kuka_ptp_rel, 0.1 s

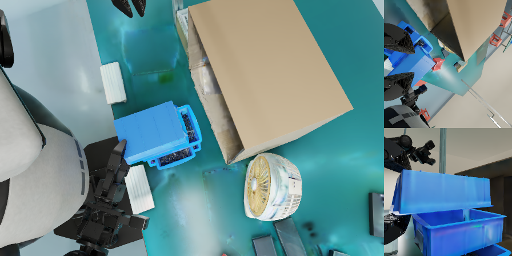R joints 40 -45 35 -132 -89 1 19, 185 38 239, 56 83 1, 3 -1 -100, 62. L joints 31 67 53 -112 64 63 -80, 321 320 413, 15 -93 -32, -73 -32 60, 33. Camera 321 -160 952, 8 25 -96, 95 -31 0

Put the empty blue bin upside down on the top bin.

R: PTP_REL {A1 -0.03, A2 0.08, A3 0.06, A4 0.16, A5 -0.45, A6 0.08, A7 0.14}
R: GRIP(21.7)
L: GRIP(33.2)
